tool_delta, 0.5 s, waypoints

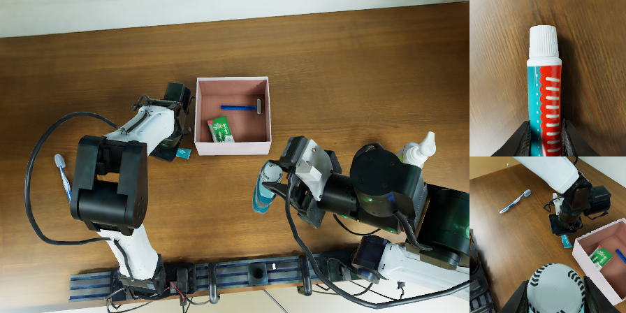R 54 518 150, -79 48 39, 44 0 90, 34. L -211 852 327, -34 94 7, 23 1 97, 20. Camera 865, -1 94 33, 100 1 0

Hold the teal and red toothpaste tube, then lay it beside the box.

R629534573494499503494 L529435448472511536493
